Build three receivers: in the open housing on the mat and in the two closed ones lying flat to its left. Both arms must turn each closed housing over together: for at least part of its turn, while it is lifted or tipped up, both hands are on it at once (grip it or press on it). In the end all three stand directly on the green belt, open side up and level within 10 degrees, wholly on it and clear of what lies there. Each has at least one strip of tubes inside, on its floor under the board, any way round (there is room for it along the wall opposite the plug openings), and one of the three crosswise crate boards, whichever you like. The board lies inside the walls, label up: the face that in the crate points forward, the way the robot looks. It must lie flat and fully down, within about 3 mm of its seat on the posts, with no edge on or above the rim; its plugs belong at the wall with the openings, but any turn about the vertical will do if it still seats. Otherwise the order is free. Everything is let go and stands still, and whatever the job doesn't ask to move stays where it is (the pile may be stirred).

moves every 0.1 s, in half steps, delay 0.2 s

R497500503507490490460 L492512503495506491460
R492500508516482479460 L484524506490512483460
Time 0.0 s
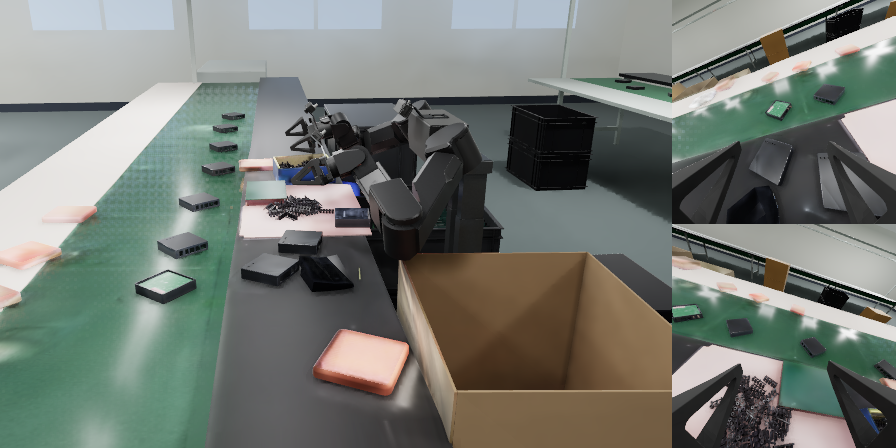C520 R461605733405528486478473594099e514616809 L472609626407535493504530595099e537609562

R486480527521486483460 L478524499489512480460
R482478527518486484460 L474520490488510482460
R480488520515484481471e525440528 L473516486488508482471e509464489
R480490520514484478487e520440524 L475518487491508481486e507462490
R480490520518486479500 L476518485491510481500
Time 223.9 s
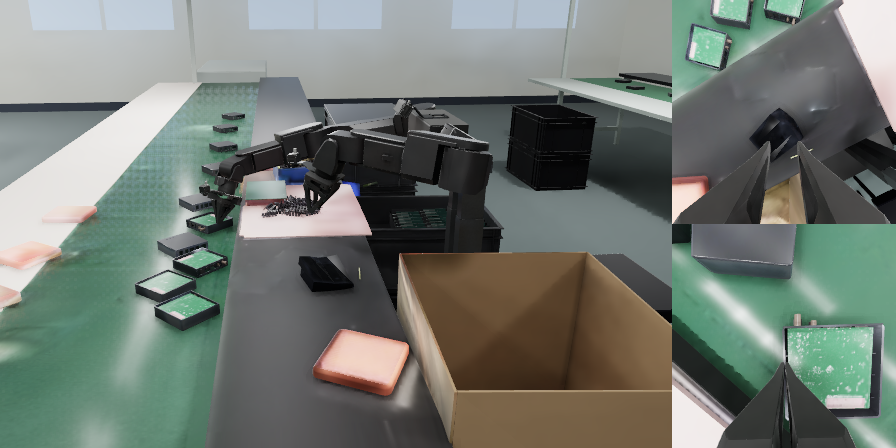C520 R405668709476592470423500563002e480601760 L485619600468594514541501591031e568570553

hold
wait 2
R500500500500500500524
R500500500500500500524
R500500500500500500518
hold
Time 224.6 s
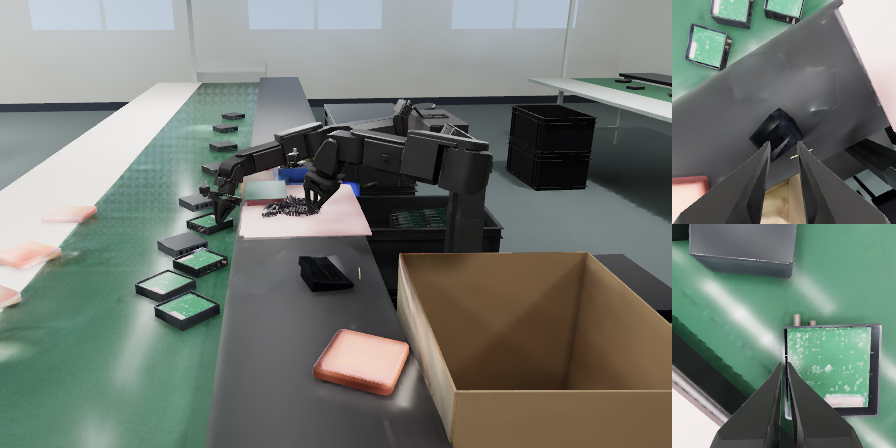C520 R405668709476593471423500563022e480601760 L485619600468594514541501591031e568570553

hold
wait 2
R500482500
R499462502
R504434500
R509410495
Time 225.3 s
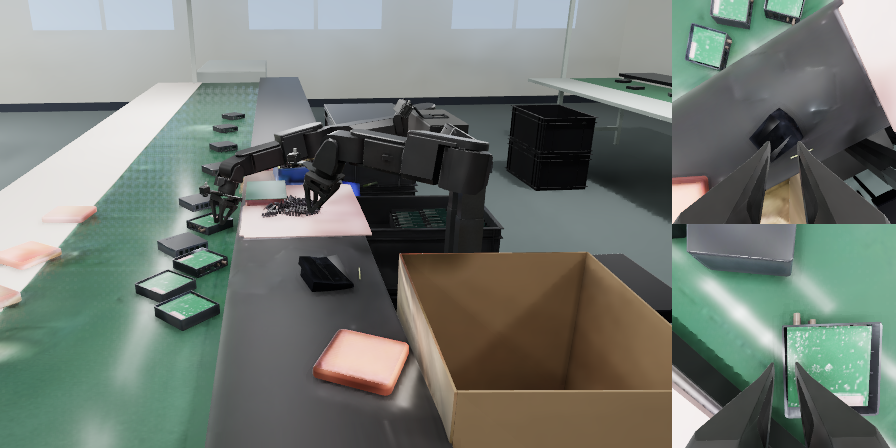C520 R405668710477593473423499564024e481599761 L485619600468594514541501591031e568570553

R515396500495498502500
R520392504
R524390500495496502500
R526388496494496504500
R517426497494498504500
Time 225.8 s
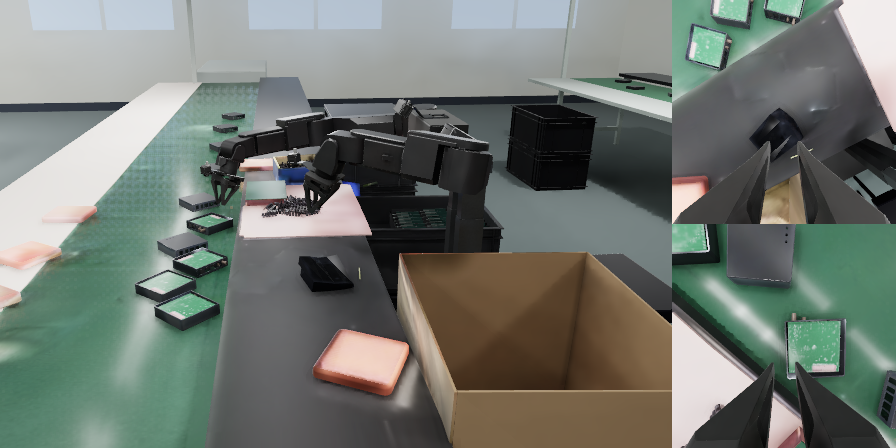C520 R408647710477594474423499564024e482592767 L485619600468594514541501591031e568570553

R510464498495496502500
R507494499
R504500500
R504500500
R504500500
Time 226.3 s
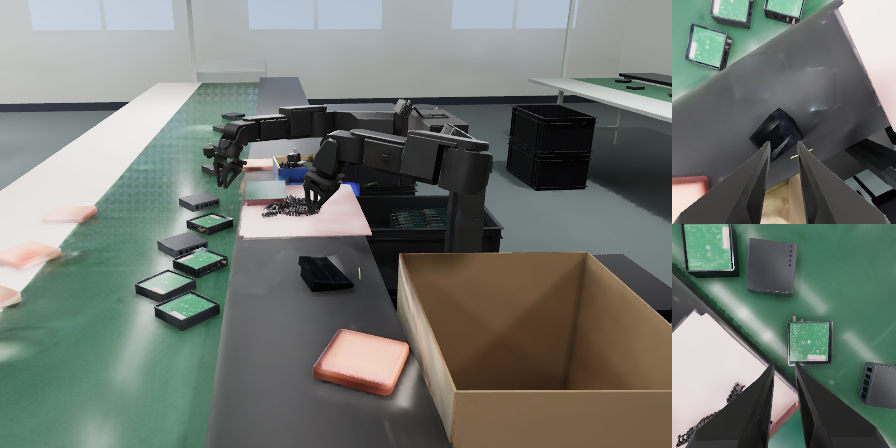C520 R410637710475593473422497563024e483587771 L485619600468594514541501591031e568570553

hold
hold
R501498503
hold
hold
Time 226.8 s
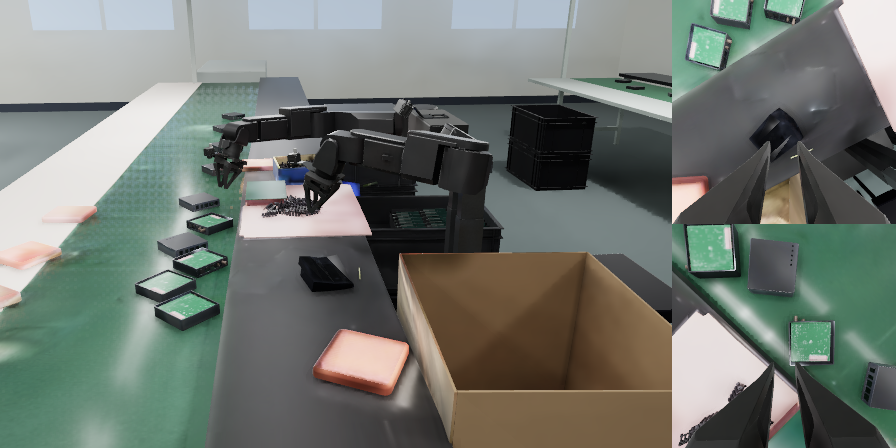C520 R410637710476593472422499563024e483587771 L485619600468594514541501591031e568570553

hold
hold
hold
hold
hold
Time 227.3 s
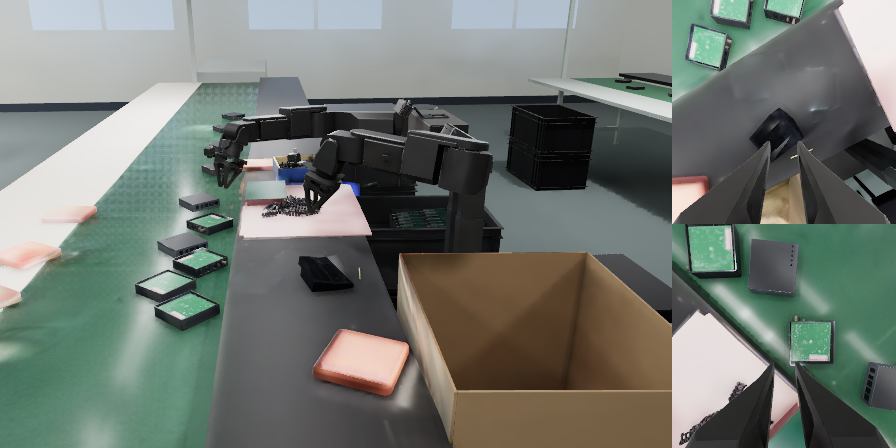C520 R410637710476593471422499563024e483587771 L485619600468594514541501591031e568570553

hold
hold
hold
hold
hold
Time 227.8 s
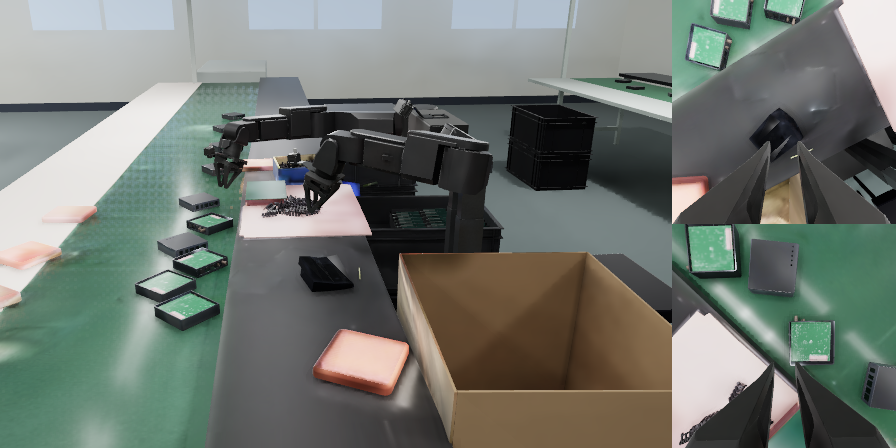C520 R410637710476593471422499563024e483587771 L485619600468594514541501591031e568570553

hold
hold
hold
hold
hold
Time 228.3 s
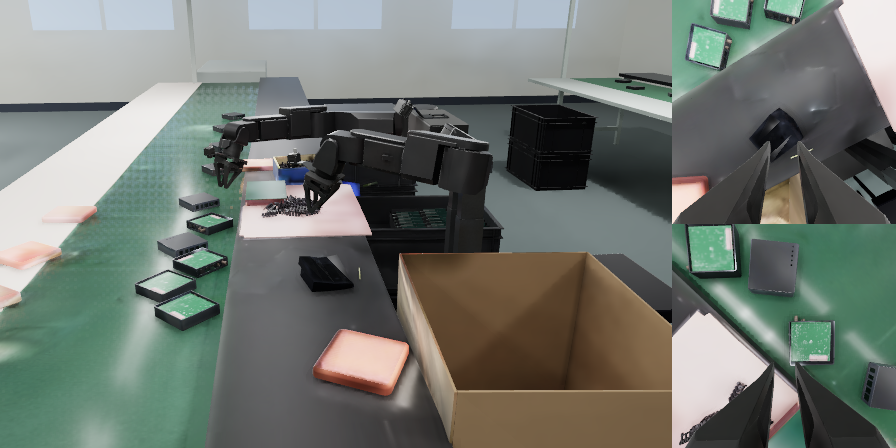C520 R410637710476593471422499563024e483587771 L485619600468594514541501591031e568570553

done
